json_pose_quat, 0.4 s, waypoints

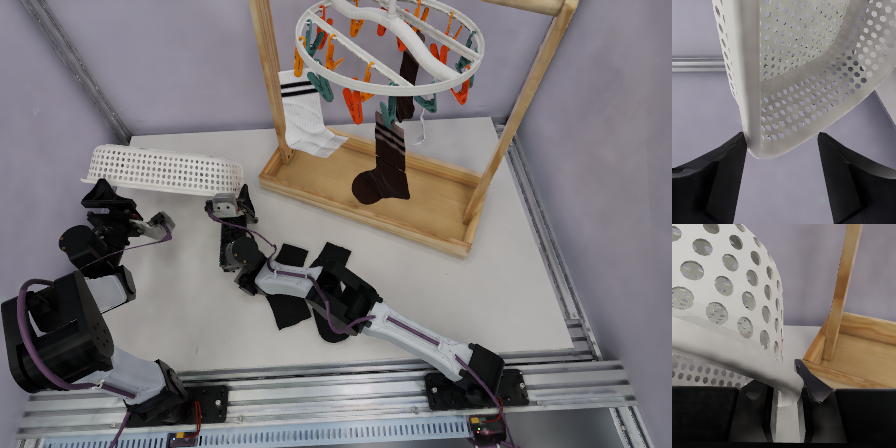R 461 186 118, 95 -3 32, -6 -99 8, 12. L 412 446 189, 100 -6 -2, -2 -1 -100, 59. Camera -126 -29 888, 52 -1 -85, -5 -100 -2
{"right": {"position": [0.461, 0.186, 0.118], "rotation": [0.050, 0.584, 0.014, 0.810], "gripper": 0.012}, "left": {"position": [0.412, 0.446, 0.189], "rotation": [0.476, -0.492, 0.519, -0.512], "gripper": 0.059}}

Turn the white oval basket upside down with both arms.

{"right": {"position": [0.460, 0.195, 0.114], "rotation": [0.075, 0.593, 0.049, 0.800], "gripper": 0.009}, "left": {"position": [0.417, 0.448, 0.201], "rotation": [0.490, -0.469, 0.504, -0.534], "gripper": 0.058}}
